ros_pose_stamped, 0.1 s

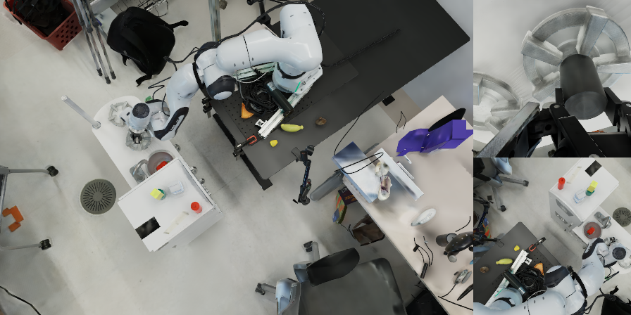R 731 -234 332, 32 -14 -94, 40 92 0, 44. Camera 535 456 2027, -11 -18 -98, -85 53 -1
pose: {position: {x: 0.7306, y: -0.2344, z: 0.3324}, orientation: {x: 0.203, y: 0.963, z: -0.035, w: 0.173}}
gripper: {position: 0.0437}

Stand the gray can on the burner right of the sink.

pose: {position: {x: 0.7307, y: -0.2346, z: 0.3214}, orientation: {x: 0.203, y: 0.963, z: -0.035, w: 0.171}}
gripper: {position: 0.0040}
